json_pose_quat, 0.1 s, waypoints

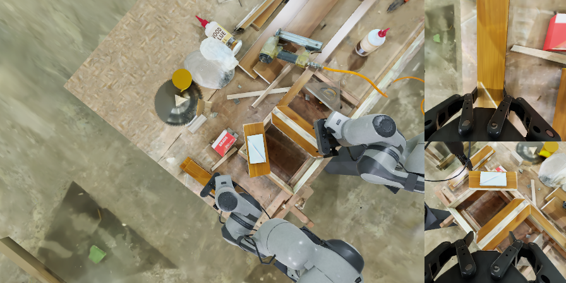R 330 -106 246, 19 20 -96, 73 -69 0, 88. L 459 298 31, 1 0 -100, 3 -100 0, 60. Camera 583 227 1494, 5 -5 -100, -77 -64 0
{"right": {"position": [0.330, -0.106, 0.246], "rotation": [0.053, -0.909, -0.393, -0.128], "gripper": 0.088}, "left": {"position": [0.459, 0.298, 0.031], "rotation": [0.001, 1.000, 0.017, 0.003], "gripper": 0.060}}

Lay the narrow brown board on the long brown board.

{"right": {"position": [0.333, -0.103, 0.244], "rotation": [0.054, -0.909, -0.393, -0.128], "gripper": 0.048}, "left": {"gripper": 0.088}}
